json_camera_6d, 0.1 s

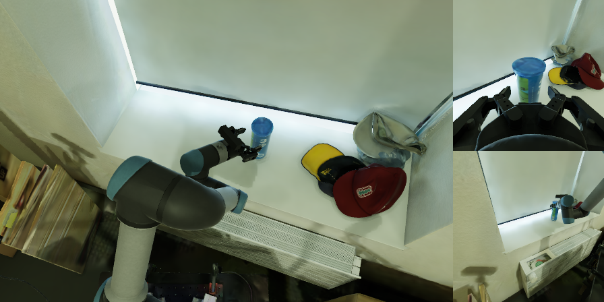R 92 -44 1243, 72 -29 63, 61 71 -36, 85. Camera 1257, 0 -46 -89
{"arm": {"position": [0.092, -0.044, 1.243], "rotation": [0.337, -0.643, -0.688, 0.606, 0.708, -0.364], "gripper": 0.085}}

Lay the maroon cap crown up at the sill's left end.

{"arm": {"position": [0.086, -0.044, 1.237], "rotation": [0.336, -0.643, -0.688, 0.607, 0.707, -0.364], "gripper": 0.085}}
